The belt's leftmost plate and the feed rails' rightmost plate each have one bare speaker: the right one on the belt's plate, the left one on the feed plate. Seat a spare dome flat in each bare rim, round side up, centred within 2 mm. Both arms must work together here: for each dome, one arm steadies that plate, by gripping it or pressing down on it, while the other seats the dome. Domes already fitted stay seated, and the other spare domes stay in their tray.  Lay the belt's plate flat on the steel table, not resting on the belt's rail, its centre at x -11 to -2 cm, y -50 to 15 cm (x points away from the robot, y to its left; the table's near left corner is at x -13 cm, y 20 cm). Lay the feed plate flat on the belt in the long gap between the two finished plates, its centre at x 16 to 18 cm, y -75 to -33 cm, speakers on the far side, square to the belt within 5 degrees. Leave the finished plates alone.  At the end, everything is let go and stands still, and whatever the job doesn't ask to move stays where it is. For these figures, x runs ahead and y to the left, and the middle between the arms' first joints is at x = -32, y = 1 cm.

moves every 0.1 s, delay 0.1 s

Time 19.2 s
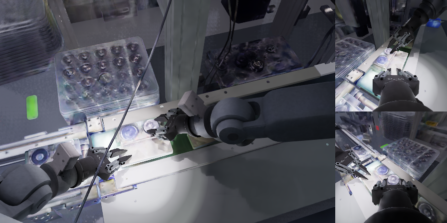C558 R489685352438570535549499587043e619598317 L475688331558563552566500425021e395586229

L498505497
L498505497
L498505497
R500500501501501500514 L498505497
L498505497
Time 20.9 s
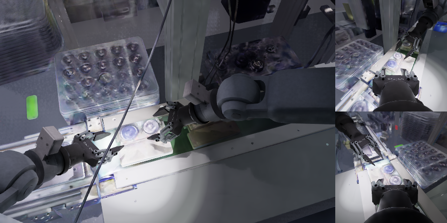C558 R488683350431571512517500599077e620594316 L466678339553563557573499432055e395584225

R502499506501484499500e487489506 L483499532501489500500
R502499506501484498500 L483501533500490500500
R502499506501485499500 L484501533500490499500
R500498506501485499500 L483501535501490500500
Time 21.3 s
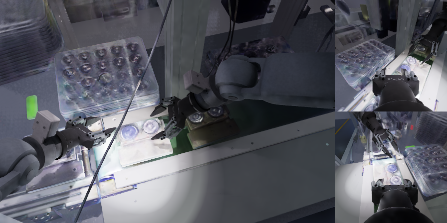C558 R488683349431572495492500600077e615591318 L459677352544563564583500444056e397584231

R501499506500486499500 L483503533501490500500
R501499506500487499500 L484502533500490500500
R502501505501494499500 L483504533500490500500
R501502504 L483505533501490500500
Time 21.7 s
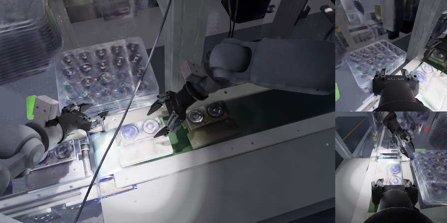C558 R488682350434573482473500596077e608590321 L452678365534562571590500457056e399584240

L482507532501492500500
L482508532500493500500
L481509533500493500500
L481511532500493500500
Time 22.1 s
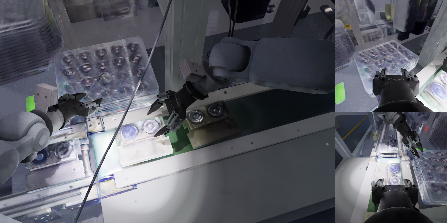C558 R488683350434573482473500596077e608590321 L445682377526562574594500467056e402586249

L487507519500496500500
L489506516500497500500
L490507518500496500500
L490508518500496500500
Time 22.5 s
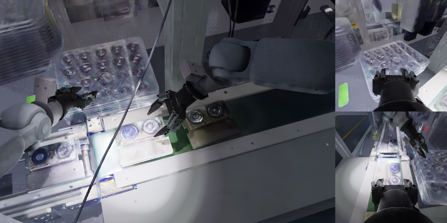C558 R488683350434573482473500596077e608590321 L439685386521562576596500473056e404589255

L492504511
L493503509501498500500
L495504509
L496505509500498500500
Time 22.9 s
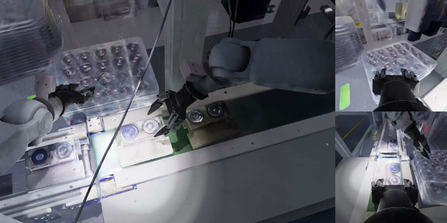C558 R488683350434573482473500596077e608590321 L436687391519561577597500476056e406591259

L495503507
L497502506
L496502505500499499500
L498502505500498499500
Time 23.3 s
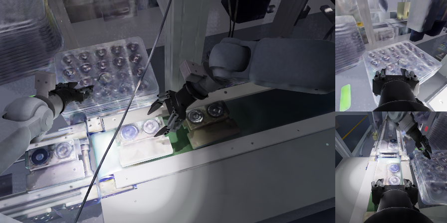C558 R488683350434573482473500596077e608590321 L434688393517561577598500478056e407593261

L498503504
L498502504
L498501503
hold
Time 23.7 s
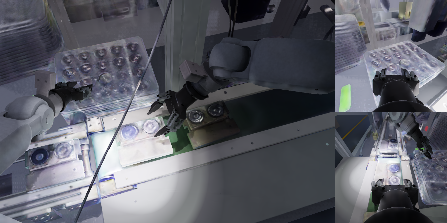C558 R488683350434573482473499596077e608590321 L433689395516561577598500480056e408594262

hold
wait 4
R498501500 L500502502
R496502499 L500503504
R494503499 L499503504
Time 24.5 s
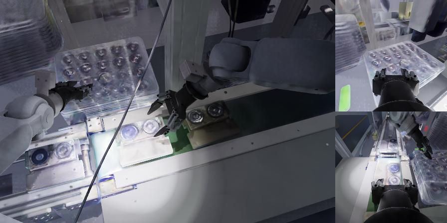C558 R488683350434573482473499596077e608590321 L434690396516561577598499480056e408594263

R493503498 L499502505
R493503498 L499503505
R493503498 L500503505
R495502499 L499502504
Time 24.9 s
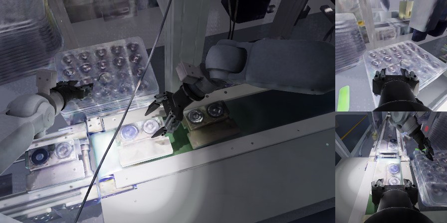C558 R486684350434573482473499596077e606590322 L433691397516561577598499480056e409595264

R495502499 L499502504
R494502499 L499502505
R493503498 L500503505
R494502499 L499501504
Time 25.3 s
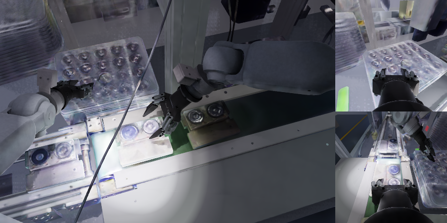C558 R485685350434573482473499596077e605591323 L433692399516561577598499480056e410597266

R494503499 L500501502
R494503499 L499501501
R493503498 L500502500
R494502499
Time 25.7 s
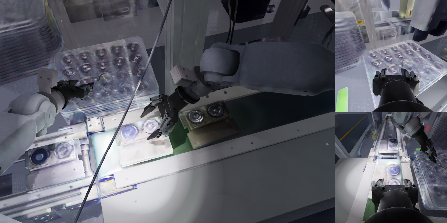C558 R483686349434573482473499596077e603591323 L433693400516561577598499480056e410597266

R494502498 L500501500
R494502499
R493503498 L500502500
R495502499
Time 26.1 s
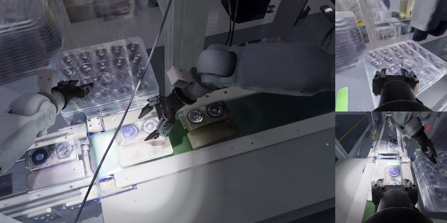C558 R481687349434573482473499596077e602592324 L433693400516561577598499480056e410597267

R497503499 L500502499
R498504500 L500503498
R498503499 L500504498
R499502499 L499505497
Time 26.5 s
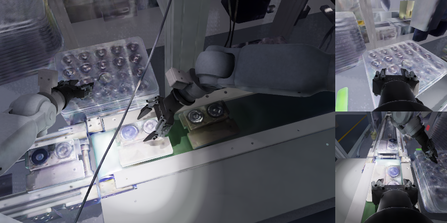C558 R480688349434573482473499596077e601593324 L433693400516561578598499480056e410598267

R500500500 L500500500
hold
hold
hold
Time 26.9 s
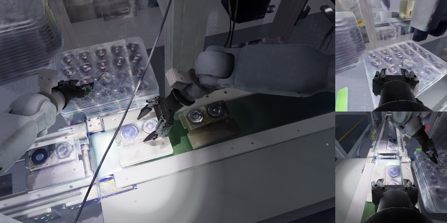C558 R480688349434573482473499596077e601593324 L433693400516561578598499480056e410598267

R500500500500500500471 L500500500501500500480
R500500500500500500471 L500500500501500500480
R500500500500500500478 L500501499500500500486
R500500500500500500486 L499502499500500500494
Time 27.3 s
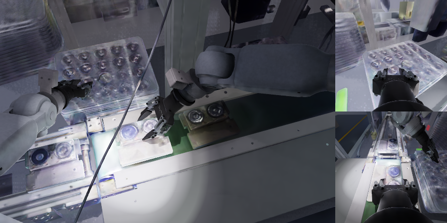C558 R480688349434573482473499596063e601593324 L433693400517560578598499480043e410598267

R500500500500500500486 L499502499500500500494
R500500500500500500486 L499501499500500500494
R500494500 L499495499500500500504
R500488500 L500489499
R499480500 L498481494
R497473500 L497474490
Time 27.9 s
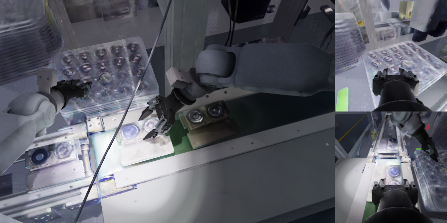C558 R481687349435574482473500596063e602592324 L433691399517561577598499480043e410596265

R496478500 L498481493
R496487500 L501492498
R497494499 L502499500
R497494498 L501497502
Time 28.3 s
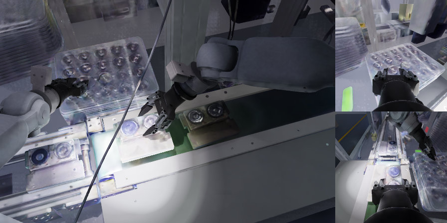C558 R481682349435574482473500596063e603589323 L432686396517561578598499480043e408593262

R497495499 L500497502
R498496500 L500497502
R499498500 L500498502
L500498501
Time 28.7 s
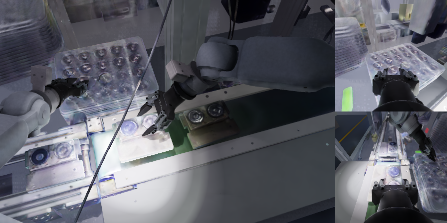C558 R481681349434573482473500596063e603589323 L432686396517561578598499480043e408593262

hold
hold
hold
hold
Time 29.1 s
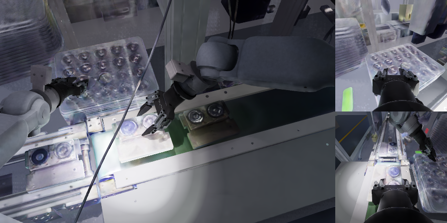C558 R481680349434573482473500596063e603589323 L432686397517560578598499480043e407593261

R503500490 L495497486
R506501480 L491494472
R505502482 L492497477
R508503477 L496498476
R511503471 L493495471499501500500
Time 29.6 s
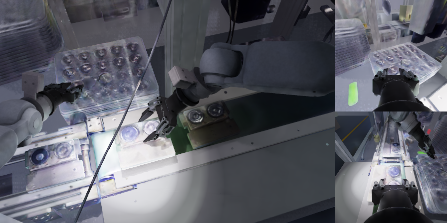C558 R482680343434573482473499596063e607588321 L430684389517560578598500480043e403590254

R513504462 L488494465
R512505460 L491496464
R513504462 L491496464
R513504462 L490496464499501500500
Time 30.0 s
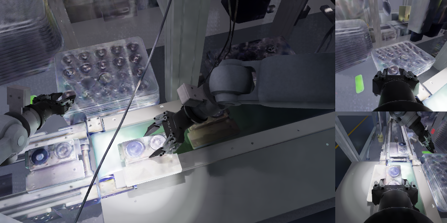C558 R487680330434573483474499596063e615588318 L425680376517561578598500479043e398588241

R513504461 L491498464
R513504461 L491499464
R513504461 L492500463
R512505461 L491500464
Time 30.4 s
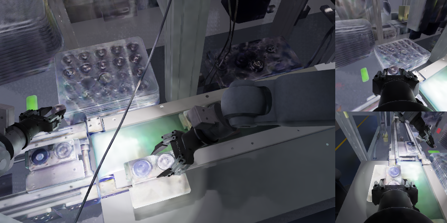C558 R492681317434573483474499596063e622588314 L421679362517561578598500479043e394588226

R512506461e517509490 L492502464499501499500
R512507461e516510490 L491503464
R509509466 L491504464
R508512471 L491505465
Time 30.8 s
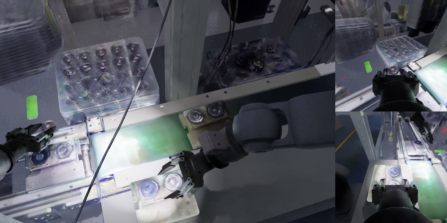C558 R497682303434573483474499596063e629590310 L416679347517561577598500478043e393594209

R508514475 L492506465499501499500
R505514483 L492506465
R503514491 L491506465
R502511498 L494505474
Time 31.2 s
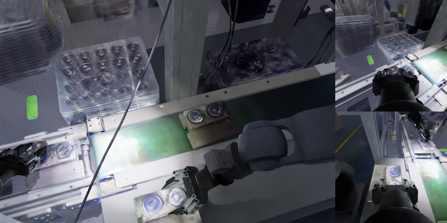C558 R499686296434573482473499596063e630592309 L412681333518562576597500477043e394605191

R501510498 L498500490
R501509498 L501496499
R501508497499499500516 L501498500
R501505498499499500516
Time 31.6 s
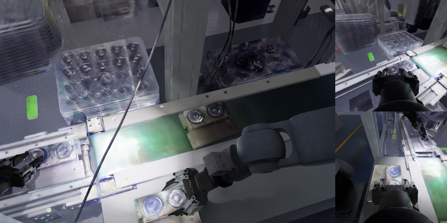C558 R499689296434573482473499596063e630593310 L411682328518562576597499477043e396612183

R502505498500499499513
R503505498500499498505
R503492498
R503480498
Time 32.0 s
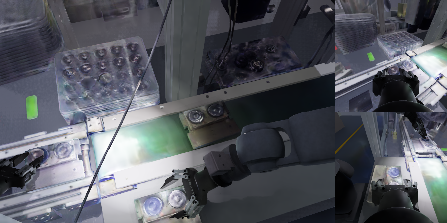C558 R499688296434573481473500596077e629593310 L411682328518562576597499477043e397613183

R489477505
R477482510
R483492510
R482498514501501500500
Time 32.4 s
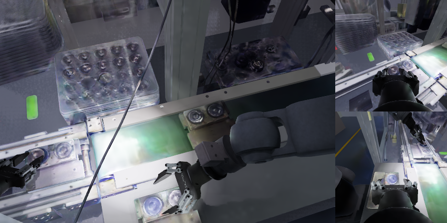C558 R493680297434573481472500596077e626589312 L411682328518562576597499477043e397613183

R476502516500501501500
R469501518500501501500
R470503519499501501500
R469504520
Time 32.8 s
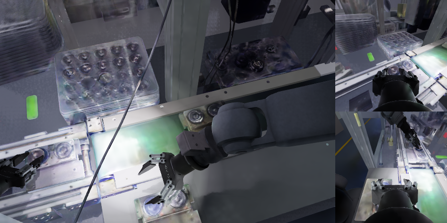C558 R482678303432571481473499596077e617589317 L411682328518562576597499477043e396613183

R470505520499501501500
R470504519
R471506519500501501500
R469505519500501502500
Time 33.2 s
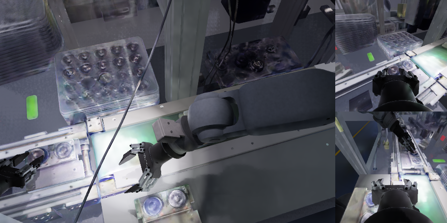C558 R469678310430569481474500597077e605591322 L411682328518562576597499477043e396613183

R470505519
R470505519499501501500
R469505520
R470507520499501501500
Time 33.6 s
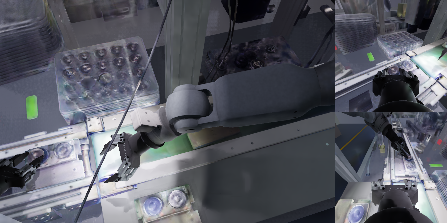C558 R456678317428567482475499597077e594594326 L411682328518562576597499477043e396613183

R469506520
R471507520500501501500
R470506520
R472508519500499499500
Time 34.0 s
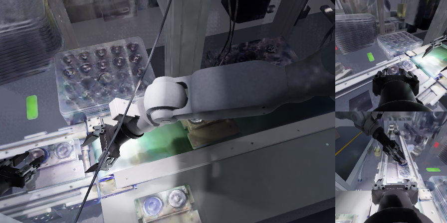C558 R443679324426565482475499597077e582597328 L411682328518562576597499477043e396613183

R474507516
R481507514
R486507511500499498500
R488507509e486513500
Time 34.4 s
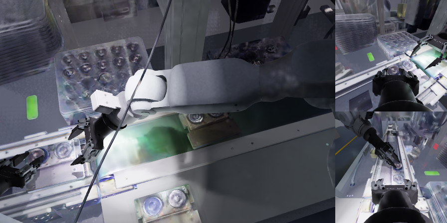C558 R433680329427565480474500597077e572599328 L411682328518562576597499477043e396613183

R490507509e489514500
R492507506
R494506504
R496506503
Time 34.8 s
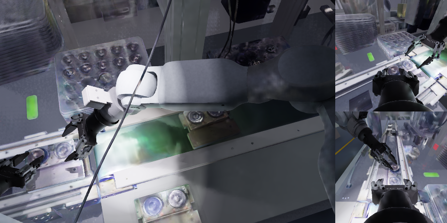C558 R428680331427566480473500596077e567602328 L411682328518562576597499477043e396613183

R497507503
R496506502e495511500
R496506502e495512500
R496506501500499499500
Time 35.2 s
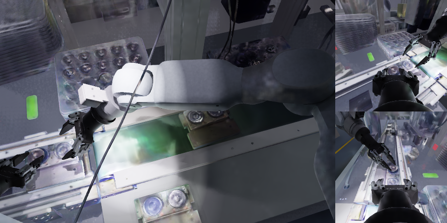C558 R426681333427566480473499596077e565604328 L411682328518562576597499477043e396613183

R499506500
R500505500
R502505500
R502506499
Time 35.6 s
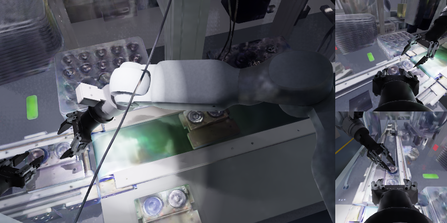C558 R425681333428566480473499596077e564605328 L411682328518562576597499477043e396613183

R502506499
R502506499
R501505499
R501503499
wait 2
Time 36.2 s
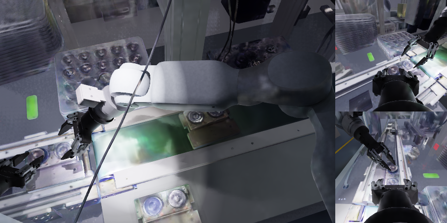C558 R425682333428566480472499596077e563606328 L411682328518562576597499477043e396613183

hold
R494505497
R489508495
R490507496
R492505500
R492505501e495512499
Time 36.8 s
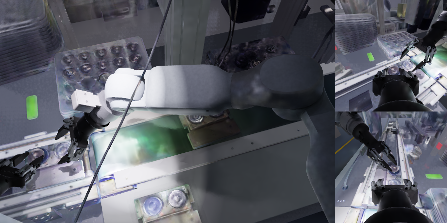C558 R422685331428567479472500596077e560607327 L411682328518562576597499477043e396613183

R491505498e495513499
R492503498499501501500
R494501499
R495502500
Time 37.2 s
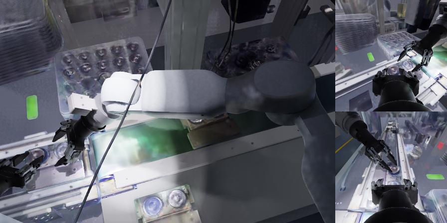C558 R420687330428567479472500596077e558611327 L411682328518562576597499477043e396613183

R495503500
R496503501
R498501502500501500471
R499499502500501500471
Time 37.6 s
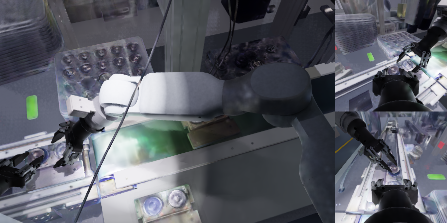C558 R419688330428567480473500596074e557612326 L411682328518562576597499477043e396613183

R499499501500500500477
R499500500500500500486
R499500500500500500486
R500500500500500500486
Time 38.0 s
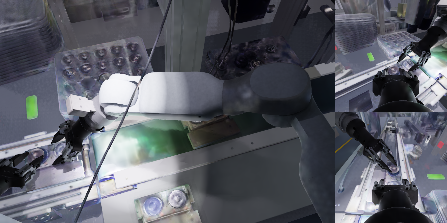C558 R418688330428567480473500596063e557612326 L411682328518562576597499477043e396612183

R500501500
R500502500
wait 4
L502502502
L503504503
L503506502
L501507499
L500506499
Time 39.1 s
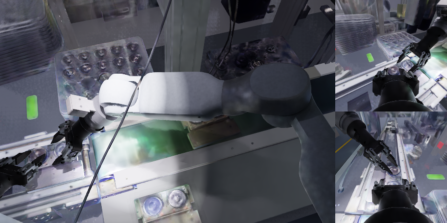C558 R418688330428566480473500596063e557612326 L412682329519561577597499477043e396611185

L499506498
L499506498
L499506498
L499506497
